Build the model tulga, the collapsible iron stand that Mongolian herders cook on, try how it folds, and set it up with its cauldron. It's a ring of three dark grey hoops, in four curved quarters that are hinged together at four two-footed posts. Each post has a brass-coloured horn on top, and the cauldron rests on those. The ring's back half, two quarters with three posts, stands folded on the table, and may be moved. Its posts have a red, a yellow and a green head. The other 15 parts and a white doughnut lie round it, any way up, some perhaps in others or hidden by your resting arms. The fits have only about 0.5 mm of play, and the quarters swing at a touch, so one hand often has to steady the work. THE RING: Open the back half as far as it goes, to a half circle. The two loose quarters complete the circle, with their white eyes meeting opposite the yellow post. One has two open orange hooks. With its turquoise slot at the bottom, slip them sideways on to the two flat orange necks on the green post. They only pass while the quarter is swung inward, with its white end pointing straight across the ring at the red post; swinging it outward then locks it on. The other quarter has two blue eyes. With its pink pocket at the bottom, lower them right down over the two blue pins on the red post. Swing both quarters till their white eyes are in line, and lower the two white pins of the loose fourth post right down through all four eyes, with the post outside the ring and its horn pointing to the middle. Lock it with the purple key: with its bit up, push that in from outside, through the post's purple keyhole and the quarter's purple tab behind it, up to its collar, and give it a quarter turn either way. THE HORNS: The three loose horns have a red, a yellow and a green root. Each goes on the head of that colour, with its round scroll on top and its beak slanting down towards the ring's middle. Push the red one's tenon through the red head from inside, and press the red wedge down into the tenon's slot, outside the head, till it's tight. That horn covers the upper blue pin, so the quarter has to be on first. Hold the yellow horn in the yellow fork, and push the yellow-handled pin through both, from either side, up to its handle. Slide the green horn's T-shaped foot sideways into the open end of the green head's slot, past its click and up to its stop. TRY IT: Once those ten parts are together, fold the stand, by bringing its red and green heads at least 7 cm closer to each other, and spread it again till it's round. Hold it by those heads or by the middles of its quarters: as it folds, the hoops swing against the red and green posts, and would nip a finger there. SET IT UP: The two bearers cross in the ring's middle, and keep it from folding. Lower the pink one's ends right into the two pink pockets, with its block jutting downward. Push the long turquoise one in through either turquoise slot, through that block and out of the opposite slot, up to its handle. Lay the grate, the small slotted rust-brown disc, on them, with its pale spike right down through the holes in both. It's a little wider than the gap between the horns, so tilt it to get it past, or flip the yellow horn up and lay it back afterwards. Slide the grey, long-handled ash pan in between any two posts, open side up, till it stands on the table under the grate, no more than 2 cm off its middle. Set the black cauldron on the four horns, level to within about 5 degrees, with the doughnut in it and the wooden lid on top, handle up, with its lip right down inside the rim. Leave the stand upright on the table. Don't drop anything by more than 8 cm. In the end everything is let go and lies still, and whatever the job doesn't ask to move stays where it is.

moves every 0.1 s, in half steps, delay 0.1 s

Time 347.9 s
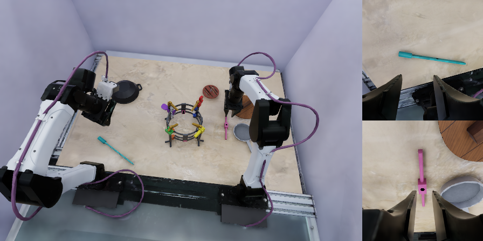C562 R564702368504599510599497486023 L427670340514593534589503455048

R488518461479494508500 L531480509509514485500
R491518465481494508500 L531480509509514485500
R495516472484496505500 L529482507509512487500
R496510482490498503500 L523486506507510489500
R501504490 L516492504505506491500
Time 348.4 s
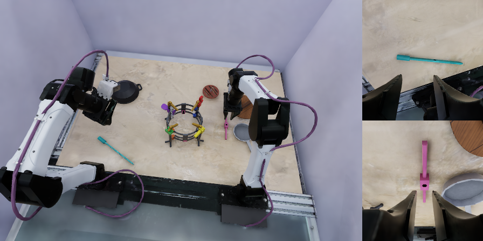C562 R562704364500600502599500489023 L429668340519592535587500451048

R502502496 L511494505504504496500
L507496505
L503496506
L500498504
hold
